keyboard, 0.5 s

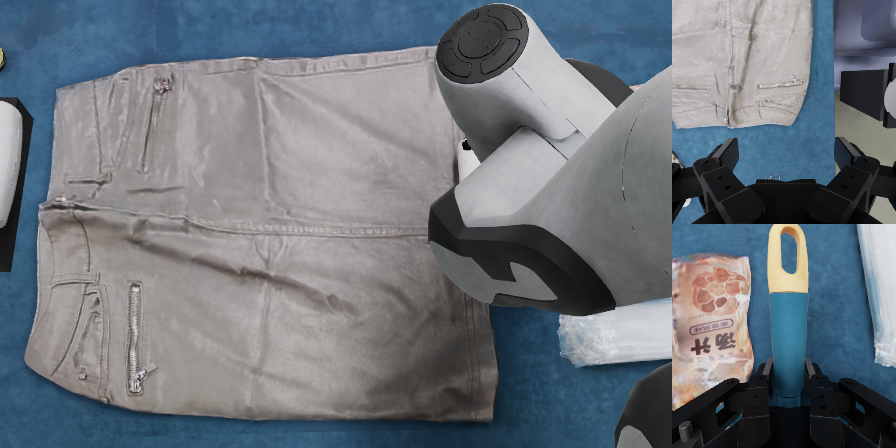R 228 816 322, 38 92 0, 2 -1 -100, 25. L -247 553 172, 1 100 0, -1 0 -100, 85. Camera 869, 0 94 34, 100 0 0

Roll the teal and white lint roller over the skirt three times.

R> x25
